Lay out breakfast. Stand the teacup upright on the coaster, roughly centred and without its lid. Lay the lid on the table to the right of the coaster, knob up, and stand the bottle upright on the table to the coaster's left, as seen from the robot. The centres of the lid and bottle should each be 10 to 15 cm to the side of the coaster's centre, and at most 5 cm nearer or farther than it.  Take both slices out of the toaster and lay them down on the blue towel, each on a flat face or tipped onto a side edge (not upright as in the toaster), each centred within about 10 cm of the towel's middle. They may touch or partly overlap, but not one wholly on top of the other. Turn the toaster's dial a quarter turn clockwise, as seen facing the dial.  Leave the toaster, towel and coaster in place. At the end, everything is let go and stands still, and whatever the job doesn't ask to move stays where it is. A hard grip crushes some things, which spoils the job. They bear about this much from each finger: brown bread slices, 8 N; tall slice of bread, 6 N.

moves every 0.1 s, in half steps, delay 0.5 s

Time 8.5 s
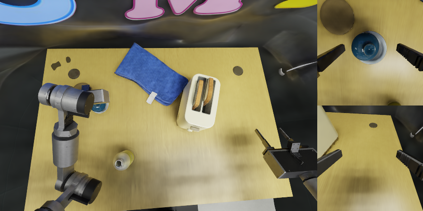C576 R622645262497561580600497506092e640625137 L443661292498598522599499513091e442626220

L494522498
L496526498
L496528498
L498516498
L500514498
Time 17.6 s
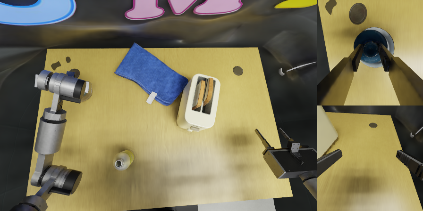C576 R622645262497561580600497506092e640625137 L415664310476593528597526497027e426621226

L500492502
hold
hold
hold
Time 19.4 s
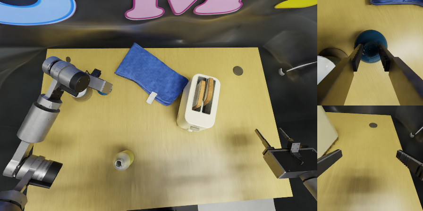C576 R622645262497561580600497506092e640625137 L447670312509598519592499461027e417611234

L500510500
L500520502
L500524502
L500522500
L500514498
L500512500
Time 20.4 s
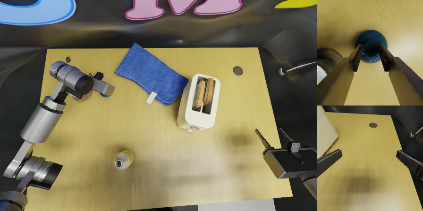C576 R622645262497561580600497506092e640625137 L446674312509598519593499462027e416612233

L500508500500500500534
L500502500500500500534
L500500500500500500526
L500500500500500500513
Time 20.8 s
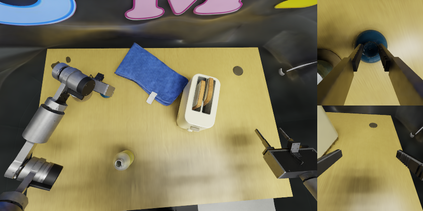C576 R622645262497561580600497506092e640625137 L446677312508598520593500463027e416613232

hold
hold
hold
hold
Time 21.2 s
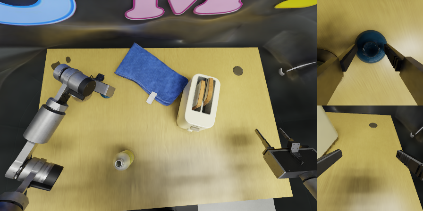C576 R622645262497561580600497506092e640625137 L446678312508598519593500463059e416613232

L500490500
L500482500
L500480500
L500480500
L500480500
L500478500
L500486500
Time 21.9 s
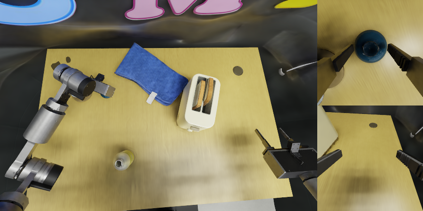C576 R622645262497561580600497506092e640625137 L446677312508598519593500462059e416613232

hold
hold
hold
L506496498500502498500e498502498
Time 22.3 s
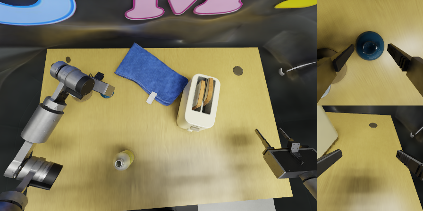C576 R622645262497561580600497506092e640625137 L447672312508598519592500461059e416612233

L519488491500508494500e494502496
L533474480501516488500e486504493
L548458468501524482500e479506489
L558446455503532476500e475506487
L565432439505540474500e469508482
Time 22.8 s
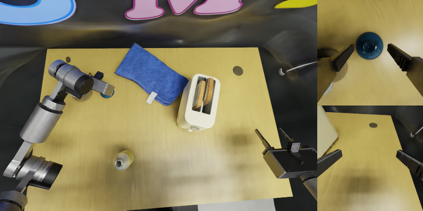C576 R622645262497561580600497506092e640625137 L447672312509598519592499461059e416612233

L566422421507548474500e467506482
L563414405509554474500e465504482
L556412389511560477500e463504480
L547414374513564479500e463502480
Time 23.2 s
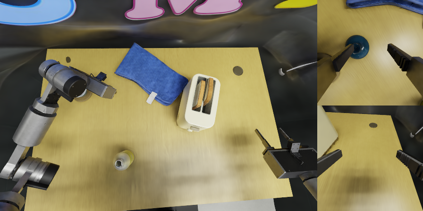C576 R622645262497561580600497506092e640625137 L457662306525595518583489446059e412613231

L533420362515564483500e463502478
L518430355519564485500e463502476
L506444356519564489500e465502476
L495458364516558493500e471500480
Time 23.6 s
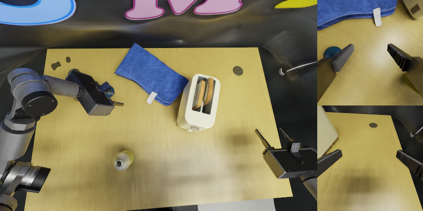C576 R622645262497561580600497506092e640625137 L471644286548587510552481417059e405614227

L488468377516552495500e475500483
L485480399512544497500e479498485
L484488425510532499500e485498489
L488494457506518500500e490500493
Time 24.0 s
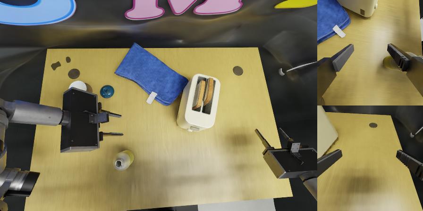C576 R622645262497561580600497506092e640625137 L476629256558581494505489401059e398614223

L497498484502506500500e496500498
hold
hold
hold
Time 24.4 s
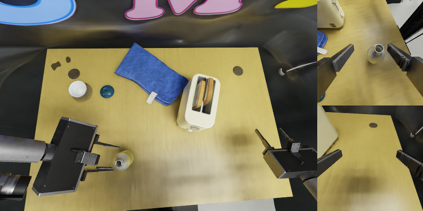C576 R622645262497561580600497506092e640625137 L473624234557581484473500404059e394614221

hold
L502512498
L506522498
L506526498
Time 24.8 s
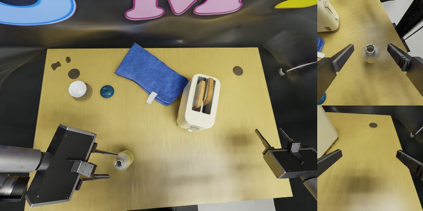C576 R622645262497561580600497506092e640625137 L473624232556581483470500405059e393615219

L506526498
L508526498
L508526496
L508524496
L506522498
L504514498
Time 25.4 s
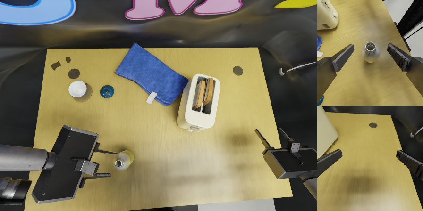C576 R622645262497561580600497506092e640625137 L473629232556581483471500404059e394617217

L504514498
L504516498
L504514498
L504514500
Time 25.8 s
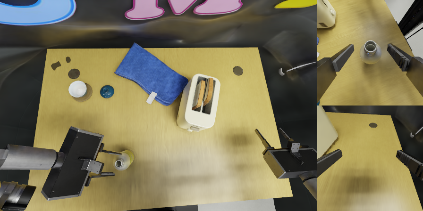C576 R622645262497561580600497506092e640625137 L474634231556581483470500404059e395621214

L504514500
L504512498e494500494
L504510498e492500496
L500506500500500500460
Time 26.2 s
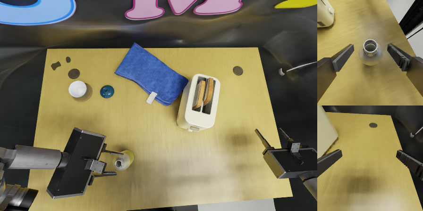C576 R622645262497561580600497506092e640625137 L475637231556581483471500404059e395622212

L500502500500500500460
L500500500500500500462
L500500500500500500476
L500500500500500500485
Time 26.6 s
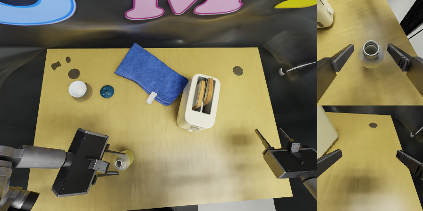C576 R622645262497561580600497506092e640625137 L477639231557581483470500404059e396623210

L500500500500500500485
L500500500500500500485
L500490500
L500480500
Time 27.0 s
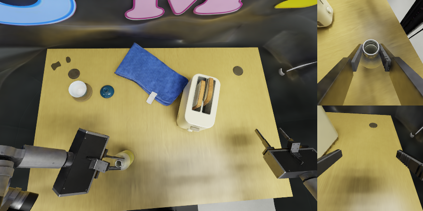C576 R622645262497561580600497506092e640625137 L477640231556581483470500405028e395623210

L500476500
L500476500
L500486500
L500496500
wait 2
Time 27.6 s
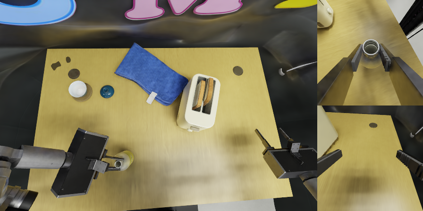C576 R622645262497561580600497506092e640625137 L477637231556581482470500405028e395622212

L497498518502496500490e502498502
L488492567508482500490e506496508
L471484631516466501490e509494515
L444472681522450501490e513490521
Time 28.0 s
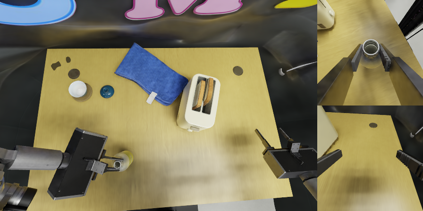C576 R622645262497561580600497506092e640625137 L476635231556581483470500405028e395621214

L411458712524438501490e517486527
L370448721524428499490e520484531
L333442709520422497490e524482531
L302446678514420495490e526480535
L291460635506422492490e530476538
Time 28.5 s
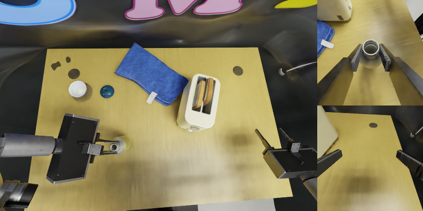C576 R622645262497561580600497506092e640625137 L470632255557582504494510401028e397619216

L295484591497428490490e530476536
L315508550491436485490e530474534
L349528518487444483490e530478530
L388540498485456483490e529480526
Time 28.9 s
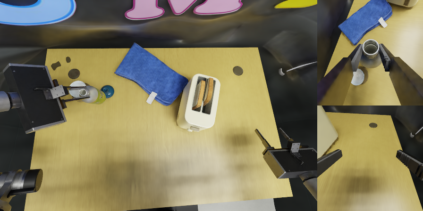C576 R622645262497561580600497506092e640625137 L435621299543578546547523415028e401616223

L423544488485468483490e523482521
L453538485487478485490e517486517
L476522491492488492490e511490511
L492506498e506498504
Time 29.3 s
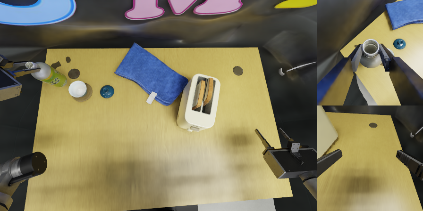C576 R622645262497561580600497506092e640625137 L396622312525578558584513447028e407611229

L498500500
L500500500
hold
hold
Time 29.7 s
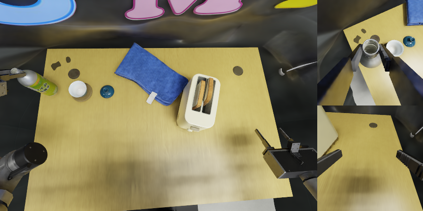C576 R622645262497561580600497506092e640625137 L384629309522581555593501462028e411608233

L500510500
L500520500
L500524500
L502526500
L502524498
L500524498
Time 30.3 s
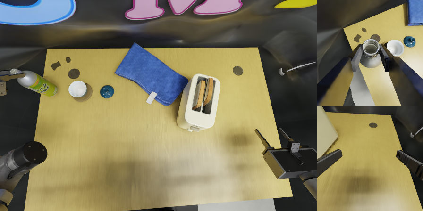C576 R622645262497561580600497506092e640625137 L384630309522581555593501462028e411608233

L500522500
L500518500
L500514500
L500512500
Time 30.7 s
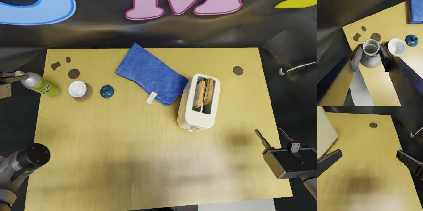C576 R622645262497561580600497506092e640625137 L384635309522581555593500462028e412611231

L500506500500500500530
L500502500500500500530
L500502500500500500522
L500500500500500500509
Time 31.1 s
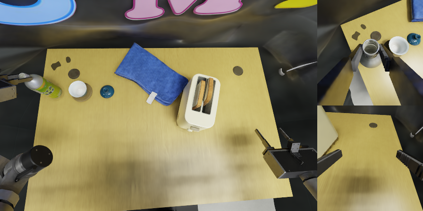C576 R622645262497561580600497506092e640625137 L384638309522581555593500462028e413612230

hold
hold
hold
L498492494
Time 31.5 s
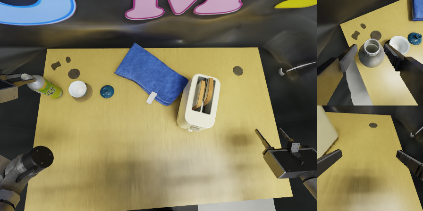C576 R622645262497561580600497506092e640625137 L384639309522581555593500462056e413613230

L497482490
L495478488
L495478488
L495478488
L493478488
L493478486
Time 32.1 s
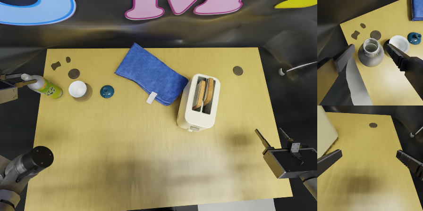C576 R622645262497561580600497506092e640625137 L384638308522581554592500462056e413613230

L495478486
L495478488
L493478488
L496488494
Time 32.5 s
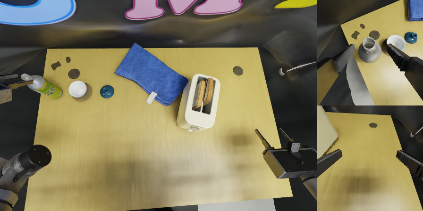C576 R622645262497561580600497506092e640625137 L383633305523581554592500461056e412611231

L498496498
hold
hold
R500488500500500500460
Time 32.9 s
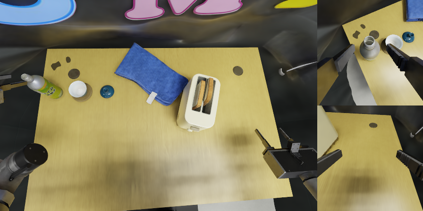C576 R622645262497561580600497506092e640625137 L382629303523581554592500461056e411610231

R500476500500500500460
R500472502500500500460
R500472500500500500461
R500472500500500500474
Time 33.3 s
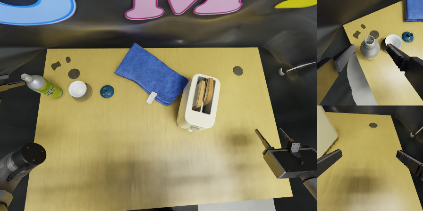C576 R622645262497561580600497506092e640626138 L382629302523581554592500461056e410610232

R500472502500500500487
R500482502502500500495
R500494500
hold
